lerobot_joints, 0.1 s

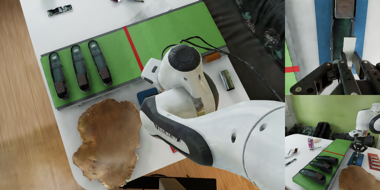R joints -25 19 34 -137 -20 153 -84, 490 97 83, 0 1 -100, -95 -32 0, 18. Camera 298 178 854, 24 0 -97, 5 -100 1
{"j1.pos": -25.1, "j2.pos": 19.2, "j3.pos": 33.8, "j4.pos": -136.8, "j5.pos": -20.2, "j6.pos": 152.8, "j7.pos": -84.2, "grip.pos": 21}

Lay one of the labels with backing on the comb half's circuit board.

{"j1.pos": -23.0, "j2.pos": 23.6, "j3.pos": 30.4, "j4.pos": -133.9, "j5.pos": -24.9, "j6.pos": 153.5, "j7.pos": -83.2, "grip.pos": 0}
